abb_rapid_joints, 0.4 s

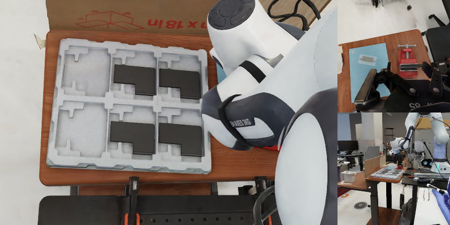R joints 6 19 -16 -135 -47 142 -46, 463 -171 86, -10 -51 -85, -98 22 -1, 78. Camera 148 200 851, 38 -19 -91, -9 -98 16
MoveAbsJ [6.4,18.7,-16.5,-135.4,-46.9,142.3,-45.5], vmax, fine, tool0;
g_MoveTo 78.2;

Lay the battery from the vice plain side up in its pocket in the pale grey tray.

MoveAbsJ [-11.1,13.8,-7.3,-141.0,-16.4,155.1,-81.4], vmax, fine, tool0;
g_MoveTo 78.1;
